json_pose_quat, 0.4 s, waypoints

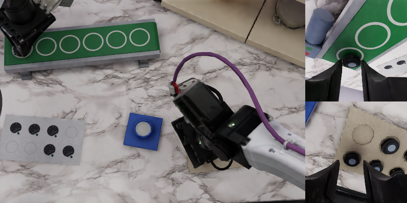R 225 -92 42, 28 16 -95, 52 -86 1, 44. L 445 314 68, 0 -1 -100, -70 -72 1, 30. Camera 23 18 853, 35 0 -94, 3 -100 1
{"right": {"position": [0.225, -0.092, 0.042], "rotation": [0.040, -0.950, -0.265, -0.159], "gripper": 0.044}, "left": {"position": [0.445, 0.314, 0.068], "rotation": [0.006, 0.927, -0.375, 0.001], "gripper": 0.030}}

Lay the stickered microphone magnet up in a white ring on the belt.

{"right": {"position": [0.224, -0.093, 0.028], "rotation": [0.039, -0.951, -0.263, -0.158]}, "left": {"position": [0.448, 0.314, 0.076], "rotation": [0.002, 0.927, -0.376, 0.021], "gripper": 0.000}}
